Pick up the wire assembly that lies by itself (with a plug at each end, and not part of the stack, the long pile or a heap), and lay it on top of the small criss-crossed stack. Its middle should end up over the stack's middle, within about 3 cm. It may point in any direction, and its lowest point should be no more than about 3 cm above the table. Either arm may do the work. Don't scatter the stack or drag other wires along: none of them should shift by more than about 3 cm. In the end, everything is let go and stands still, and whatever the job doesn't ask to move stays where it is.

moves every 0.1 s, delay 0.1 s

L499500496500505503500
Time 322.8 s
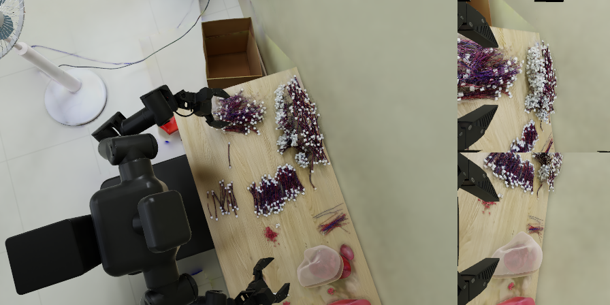C584 R558818165568559543553501415108e436803135 L508822326581559500501497400108e386804291

L499500491500511506500
L499500488502517510500
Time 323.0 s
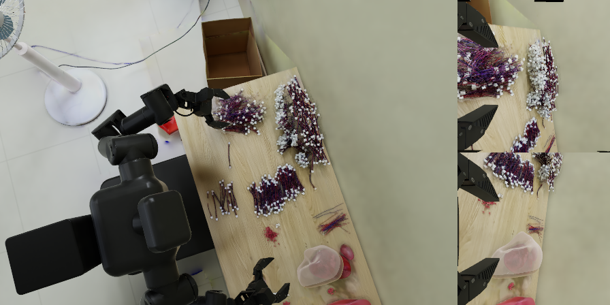C584 R558818165568559543553501415108e436803135 L508822324579561495496497400108e386803295

L498501485502521512500
L498501483503523513500
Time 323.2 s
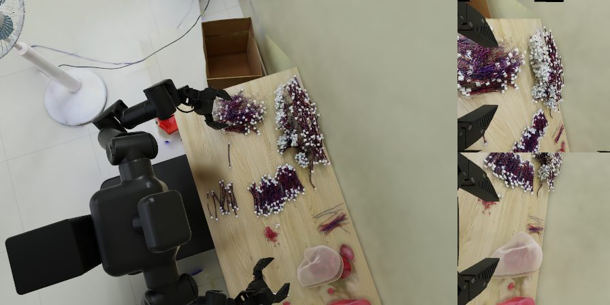C584 R558818165568559543553501415108e436803135 L508822321573567485483497401108e388799305

L498502484505523513500
L498503483506523512500
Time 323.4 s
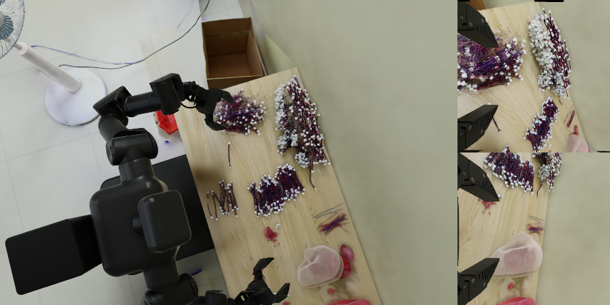C584 R558818165568559543553501415108e436803135 L507822318563574476467497406108e391793317

L497504482506523512500
L497505482507523511500
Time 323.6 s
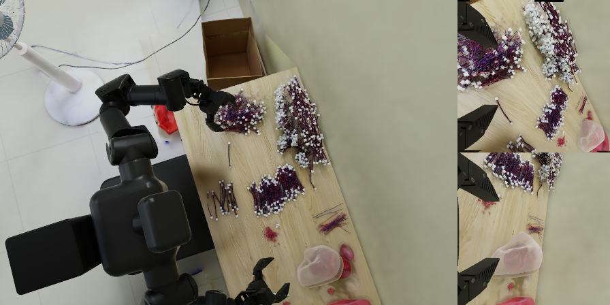C584 R558818165568559543553501415108e436803135 L507823314552580470452498412108e395786328

L498505484509524511500
L497506483509524510488e536453536
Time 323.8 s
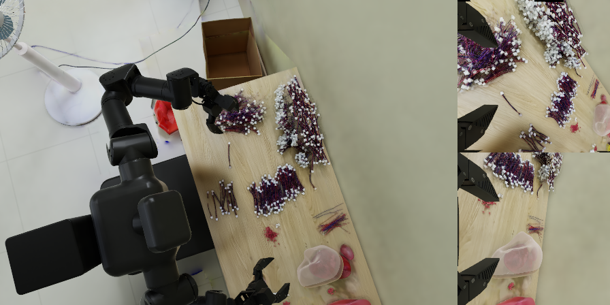C584 R558818165568559543553501415108e436803135 L506823310540585466438498421108e401777336

L498506485510523509488
L497509486511523508478
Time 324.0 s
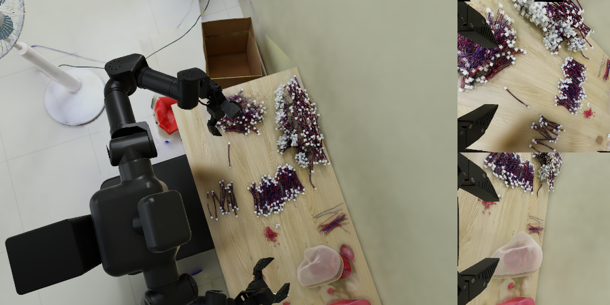C584 R558818165568559543553501415108e436803135 L506825307528590466426498433104e408768343

L497509487512523507484
L498510486512524506478
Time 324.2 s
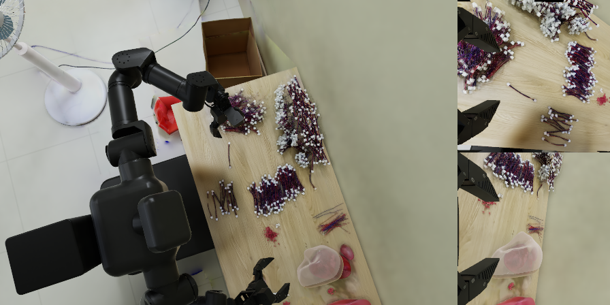C584 R558818165568559543553501415108e436803135 L505826305518594470416499446091e416763347

L499510483512524505485
L498512484512524504478
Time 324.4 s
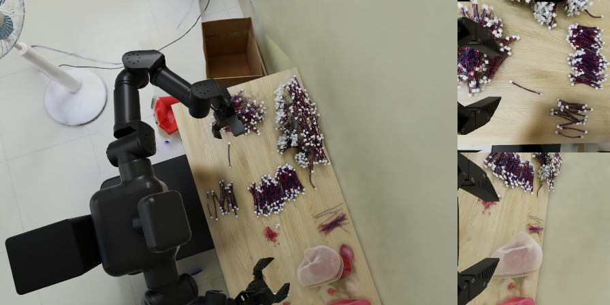C584 R558818165568559543553501415108e436803135 L504828302510597477408500461080e423764347

L498513486512524504484
L499512489511521503478
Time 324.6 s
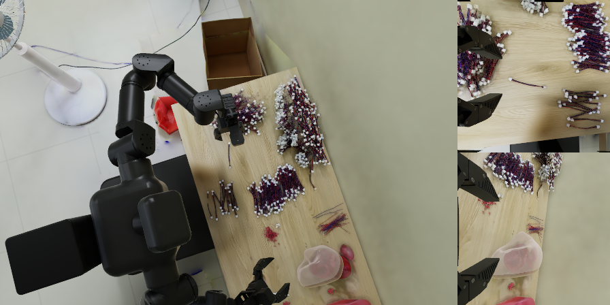C584 R558818165568559543553501415108e436803135 L504830299504599484403500477069e429767346

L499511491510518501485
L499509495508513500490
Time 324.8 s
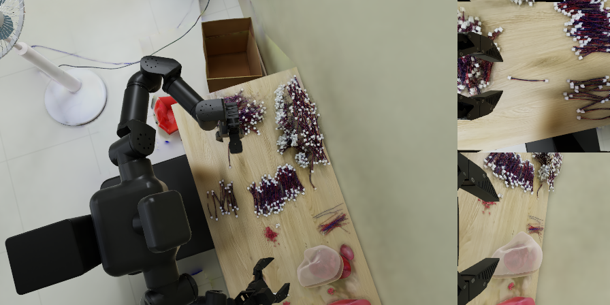C584 R558818165568559543553501415108e436803135 L504833297501600492400500491057e433769344

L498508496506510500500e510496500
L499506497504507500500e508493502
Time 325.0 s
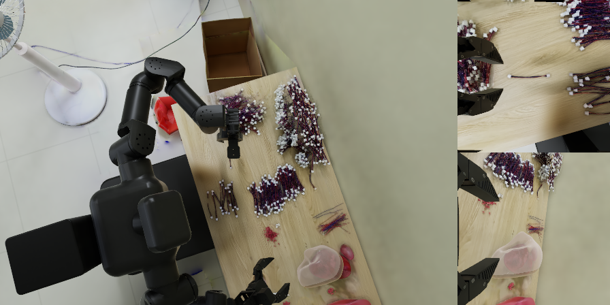C584 R558818165568559543553501415108e436803135 L504835296500600497400500500051e435769344

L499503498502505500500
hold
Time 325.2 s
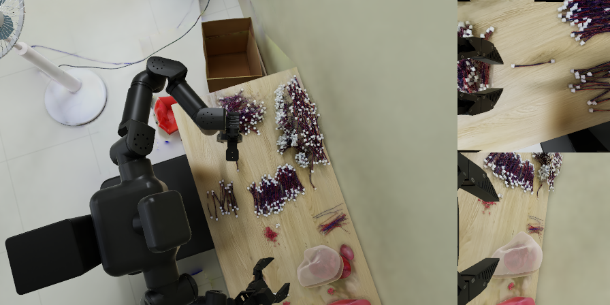C584 R558818165568559543553501415108e436803135 L504836296500600500400500504051e437768344

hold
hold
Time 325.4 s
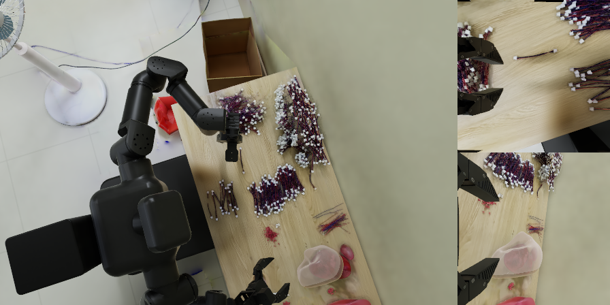C584 R558818165568559543553501415108e436803135 L504836296500600500400500505051e437768344

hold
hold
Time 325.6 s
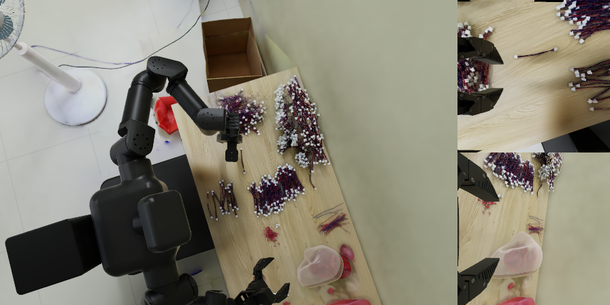C584 R558818165568559543553501415108e436803135 L504836296500600500400500505051e437768344

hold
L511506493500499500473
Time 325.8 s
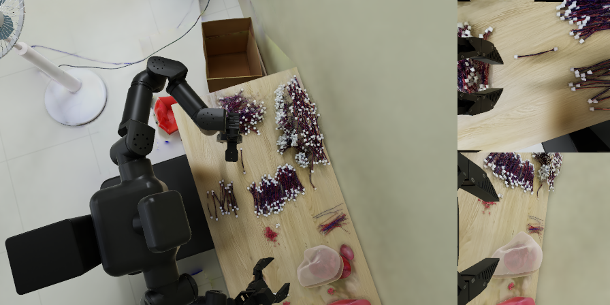C584 R558818165568559543553501415108e436803135 L504836296500600500400500505051e437768344

L522512487500498500473
L528519483500497501479
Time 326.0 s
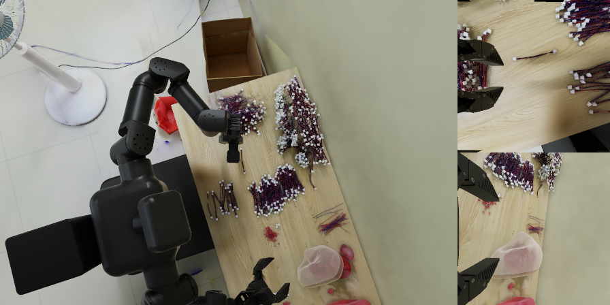C584 R558818165568559543553501415108e436803135 L507837294501600500400501505038e440770343

L529522484501496501492
L521523489501497500500e524507488
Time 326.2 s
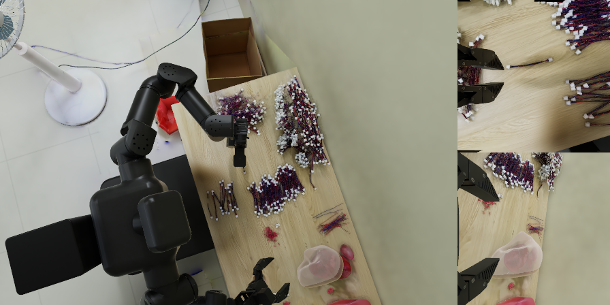C584 R558818165568559543553501415108e436803135 L513841290500600500400500503025e446773339

L512522494e515501493
L506517499
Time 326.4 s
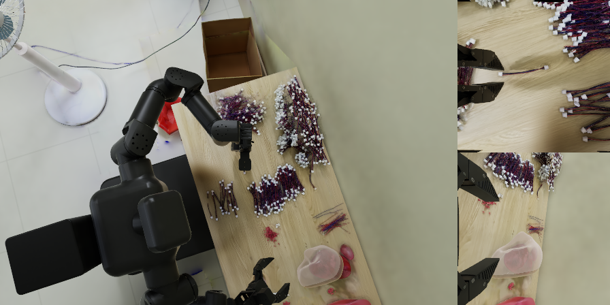C584 R558818165568559543553501415108e436803135 L516845288501600500400501501024e450775337

L502513499
L500509500
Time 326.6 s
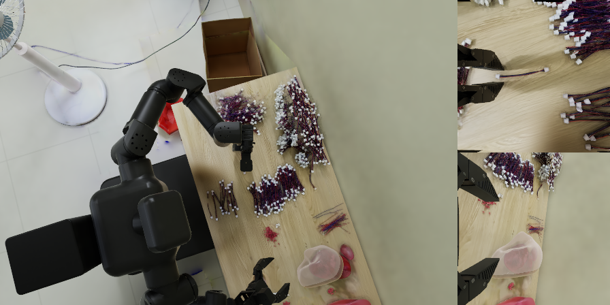C584 R558818165568559543553501415108e436803135 L518848288501600501400501501024e452775336

L499506500
L500503499
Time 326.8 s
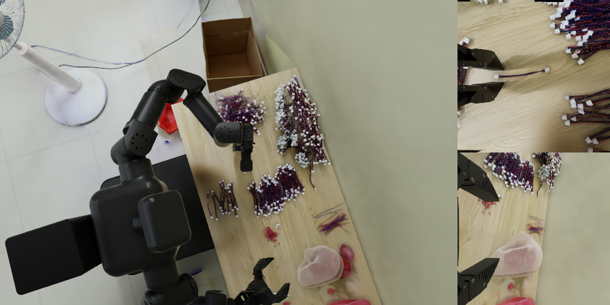C584 R558818165568559543553501415108e436803135 L518850288501600501400501501024e452776336

hold
hold
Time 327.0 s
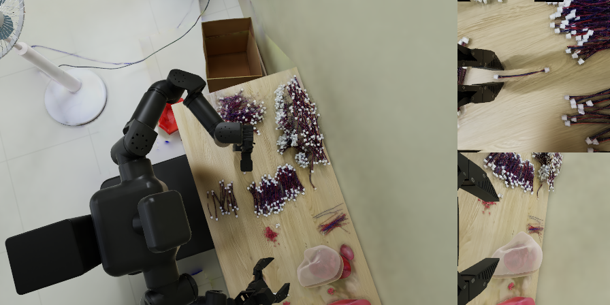C584 R558818165568559543553501415108e436803135 L518850288501600501400501501024e452776336

hold
hold
L499501500500500501476
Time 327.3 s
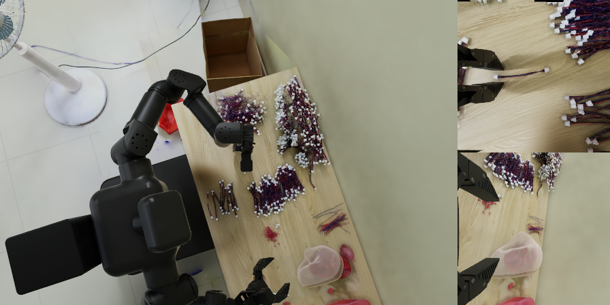C584 R558818165568559543553501415108e436803135 L518850288501600501400501501024e452776336

L499501500500500501476
L500501501500500500483
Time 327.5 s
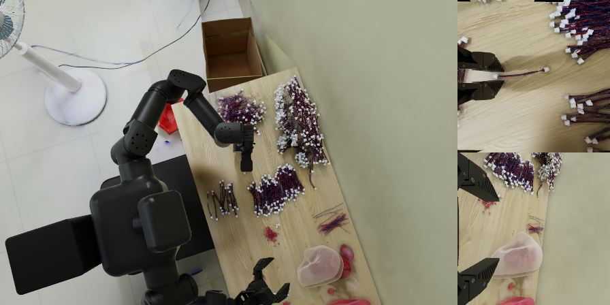C584 R558818165568559543553501415108e436803135 L517850287500600500400500501012e452776336

L500501501500500500493
L500501501500500500493
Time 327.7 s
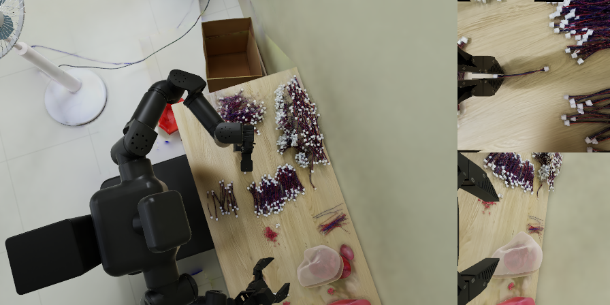C584 R558818165568559543553501415108e436803135 L518850287500600500400500501007e452776336

L500501501500500500493
L500494501
L500487501
L500474500
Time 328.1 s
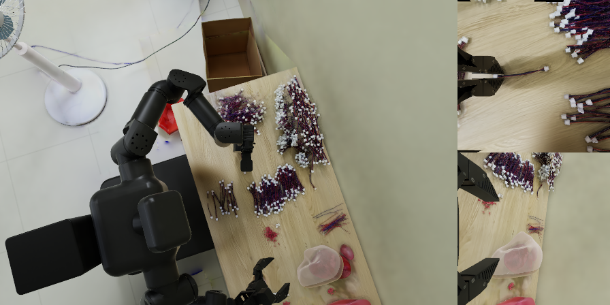C584 R558818165568559543553501415108e436803135 L517849288500600500400500501007e452775336

L501466500
L503477500
